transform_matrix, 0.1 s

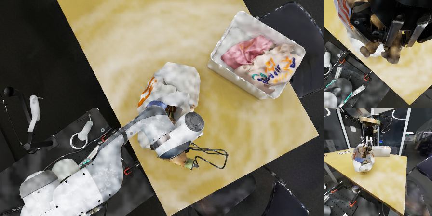R 417 -86 259, -36 -16 -92, 58 -81 -9, 26. Camera 447 13 1370, 4 6 -100, 83 -55 0
matrix: 0.730 0.580 -0.362 0.417 0.565 -0.810 -0.156 -0.086 -0.384 -0.091 -0.919 0.259; gripper: 0.026

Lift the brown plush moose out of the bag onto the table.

matrix: 0.739 0.568 -0.363 0.420 0.549 -0.819 -0.165 -0.091 -0.391 -0.078 -0.917 0.258; gripper: 0.000
